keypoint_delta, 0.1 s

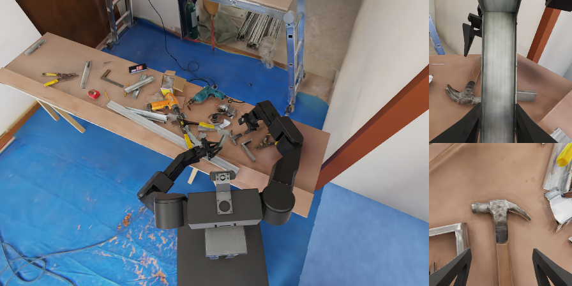R 181 1230 751, -48 87 -10, -38 -9 92, 65. L 27 1211 619, 91 3 41, 40 -22 -89, 35. Camera 1334, 0 88 47, 100 0 0

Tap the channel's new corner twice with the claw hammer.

R490524520534502479519519483 L500500500486508531514493469
